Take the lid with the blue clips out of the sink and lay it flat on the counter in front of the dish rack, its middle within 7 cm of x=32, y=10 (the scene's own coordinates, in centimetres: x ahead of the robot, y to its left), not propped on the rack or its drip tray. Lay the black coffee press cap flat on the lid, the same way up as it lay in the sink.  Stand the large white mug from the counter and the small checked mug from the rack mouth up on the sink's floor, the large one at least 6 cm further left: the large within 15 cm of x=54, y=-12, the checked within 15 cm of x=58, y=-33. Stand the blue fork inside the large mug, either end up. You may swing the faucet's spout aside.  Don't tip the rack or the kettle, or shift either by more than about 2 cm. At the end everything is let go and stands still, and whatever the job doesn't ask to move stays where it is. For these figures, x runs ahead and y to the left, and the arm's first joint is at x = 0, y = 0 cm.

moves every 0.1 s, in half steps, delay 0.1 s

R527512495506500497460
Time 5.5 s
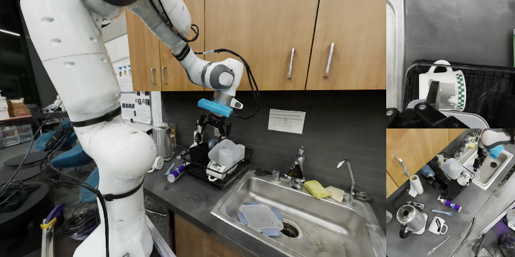C513 R517556421473596508420473553089e454449340

R553522492515502494460
R578534487521502490460
R589542482525502489460
R591546481525502489460
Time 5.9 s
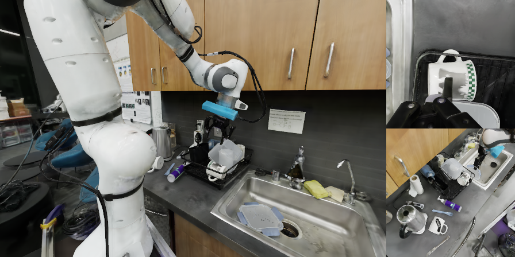C513 R525559420477596514419473552062e455449340

R564534485519500492460
R564532487519500492460
R570532490521500490461
R582536488524502487470
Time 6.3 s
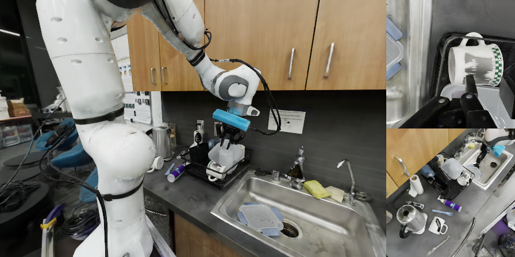C513 R537564418481595525418471550020e460449343

R568532486518502488480
R571534482516502486489
R575532483516502484500
R585534480516502482500
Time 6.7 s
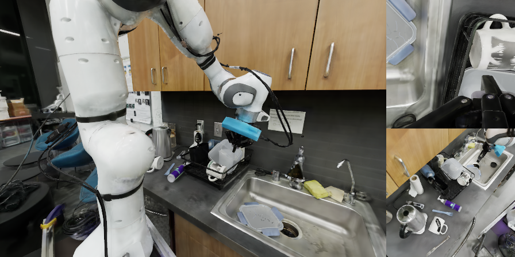C513 R547568416487594533418471549000e464450345

R571528482512500485500
R575528479510502481500
R585526480509502477500
R595528477509504475500
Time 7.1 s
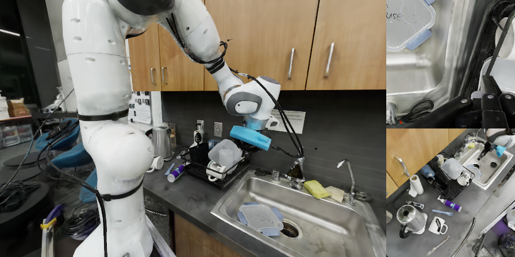C513 R558573413497592539416476549000e469451348

R577522479507502479500
R581524475505504476500
R584522474503504474500
R584522474501506474500
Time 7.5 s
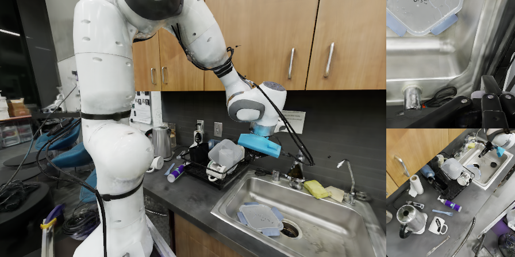C513 R569577410508590542416484551000e473452351

R578520473501504476500
R557514481500502484500
R550512484500502484500
R546508487500502486500
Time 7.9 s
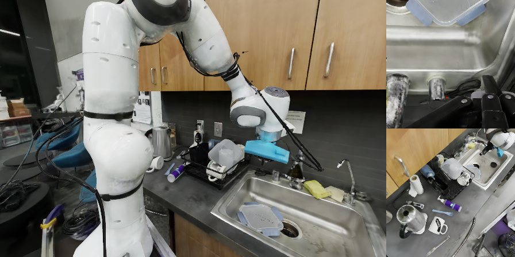C513 R577580406517589542416491553000e476454354

R544508487502502486500
R540506489501500488500
R538506488499500488500
R535506490499500488500
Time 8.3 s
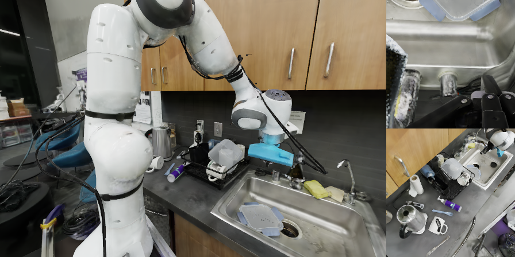C513 R581581404522588542416495554000e478455356

R533506494499502488500
R531506494499502490500
R529504495499500490500
R523502497499500492500
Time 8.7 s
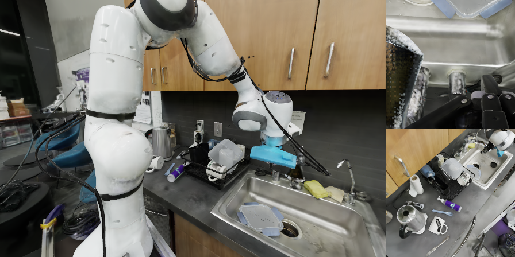C513 R583581404525587542417497555000e479456357

R519500496501500494500
R514500498
R514500498
R512500499
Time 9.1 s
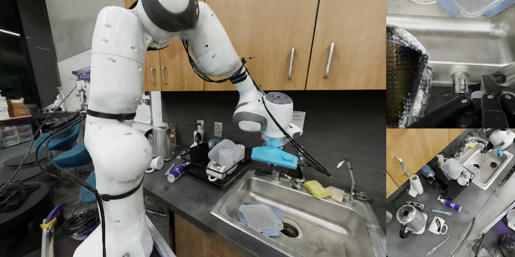C513 R585582403526587542417498556000e480456357

R512500499
R510500499
R506500499
hold
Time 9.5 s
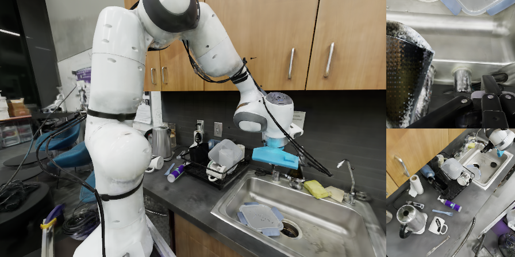C513 R586582403527587542417499555000e481456357

hold
hold
hold
R514498482
R527498463
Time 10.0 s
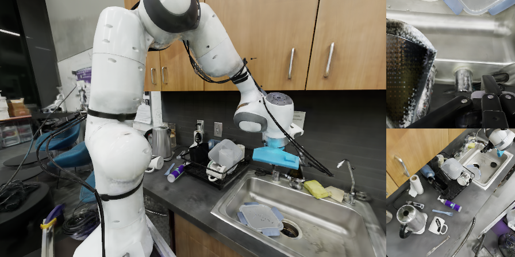C513 R586582403528587542417500555000e481456357

R540498448
R545500441
R547502441
R549502445502494504500
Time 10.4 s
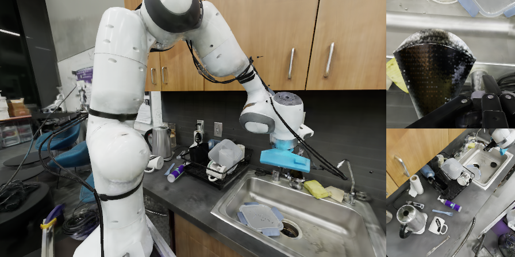C513 R592581396530586541418502557000e483457357

R552502448500494504500
R557504444500496504500
R563504443498496504500
R565504443498496504500
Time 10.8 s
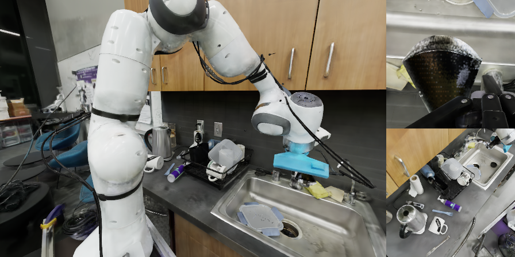C513 R600581389530586542417501556000e487459356

R569504448498496504500
R570506450497496506500
R572506454497496506500
R576506457497496506500
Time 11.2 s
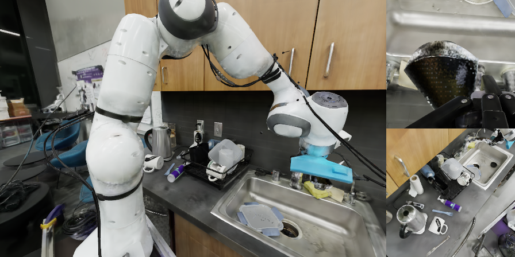C513 R611581382530585542417501556000e494463356

R577508461497496506500
R579508463497496506500
R576508467495498505500
R576508469495498505500
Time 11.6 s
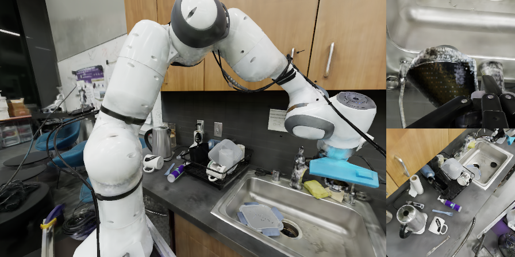C513 R620580378530585543417501555000e500467356

R559510475495500505500
R545510479497500508500
R526510485497500510500
R512508487497500510500
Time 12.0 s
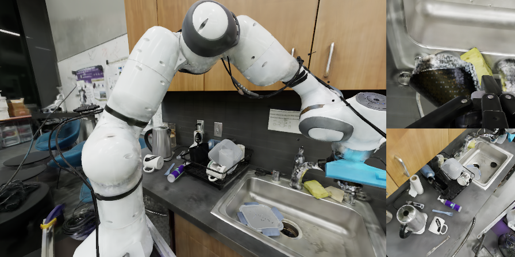C513 R629581376531585543416502554000e505472357

R485492490497502510500
R461478491497502510500
R443452487497502510500
R423426487497502510500
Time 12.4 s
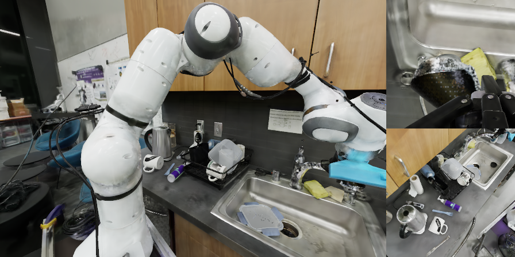C513 R630580375530585543416503554000e506472356

R420408482499502510500
R418402482499502510500
R427430485501500510500
R437460491501500512500
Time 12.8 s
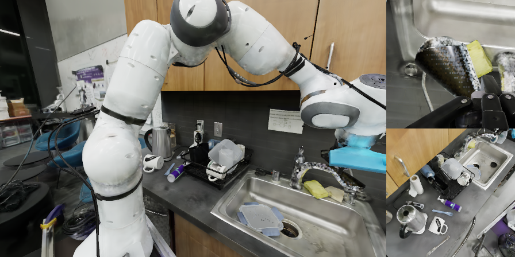C513 R626567373532585542416505554000e499466354

R444488495501500512500
R452500498499502512500
R456502499499502512500
R460500499499502512500
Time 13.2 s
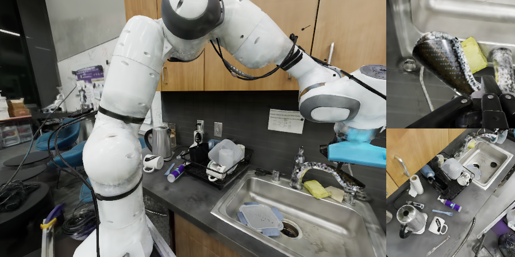C513 R623566372530586542416503554000e496463353

R468494500499502508500
R478492499
R486492498
R494496499
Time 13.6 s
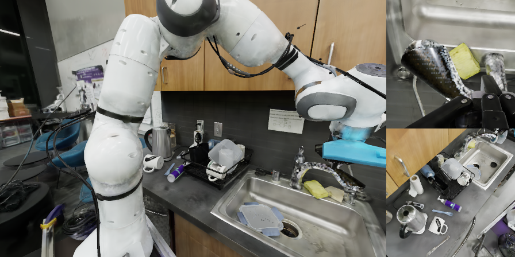C513 R619565372528587541416501555000e494462353

hold
R504502500
R506504501
R506504501
R506504501
R506504501
R506504501
R506504501
R506504501
R499528510499508506540
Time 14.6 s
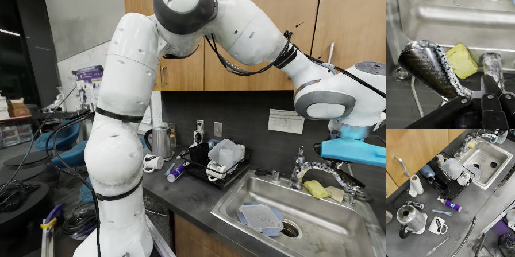C513 R618565372528587542417500555000e493462353

R491550521497516510540
R482574530496522514540
R480586534492528513540
R480588532492530513540
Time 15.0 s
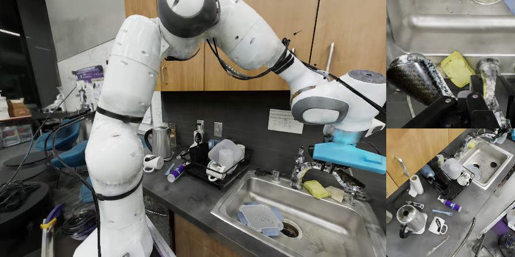C513 R616572375525588540420495560025e494463355

R480588532492532513540
R480586530492532513540
R480586530493532511540
R490562519493524507533
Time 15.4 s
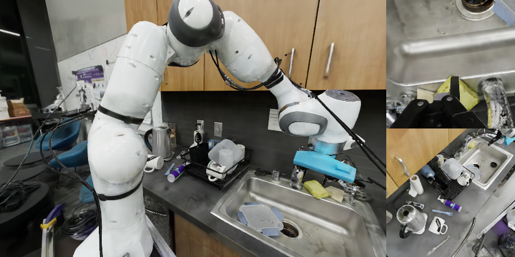C513 R612585381521592533431490571061e497466361

R491562521493524507524
R493566523493528507515
R493576529493530509506
R497562524493524507500
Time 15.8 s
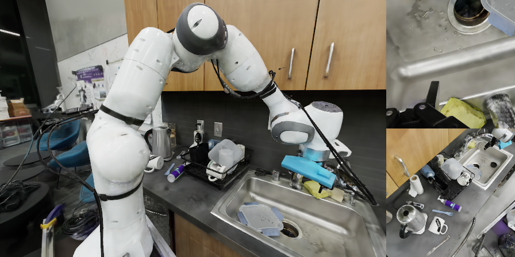C513 R608596386518594528442488580089e500470366

R501566528491522507500
R506570531491524507500
R510578537491526507500
R515562528491520505500
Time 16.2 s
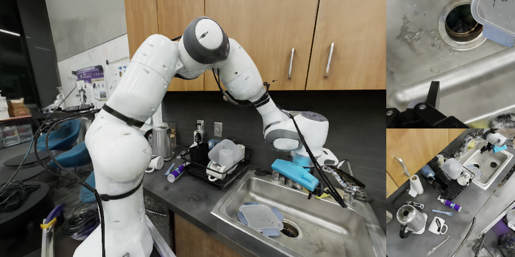C513 R605606391515596523452487587089e502475372

R519566530489520505500
R520570535489522505500
R521578541487526507500
R521564531489520505500
